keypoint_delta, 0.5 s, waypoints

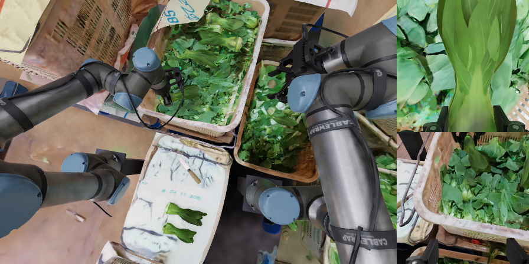R 192 576 258, -58 81 5, 10 1 100, 76. L -206 782 307, 1 100 -3, 28 -3 -96, 52. Camera 1543, -8 98 18, 100 9 0

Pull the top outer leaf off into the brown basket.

R384500500505502503504502494 L539378483466501539502498464
